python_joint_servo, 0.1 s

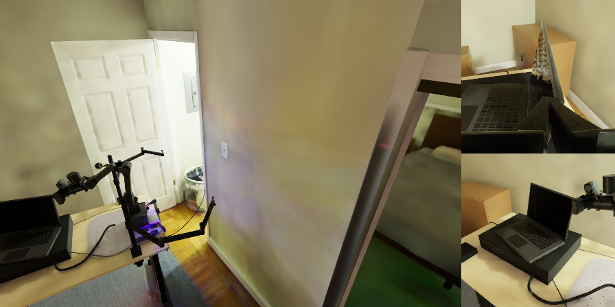R joints -12 83 48 22 -3 0, 447 -87 233, 96 -15 -23, -16 -99 -1, 0. Camera -85 1446 1167, -37 -80 -47, -91 42 0
arm.servo_j([-0.215, 1.448, 0.836, 0.376, -0.058, -0.003])
arm.gripper.move(0.000)

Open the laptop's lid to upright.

arm.servo_j([-0.209, 1.426, 0.833, 0.343, -0.051, -0.005])
arm.gripper.move(0.014)
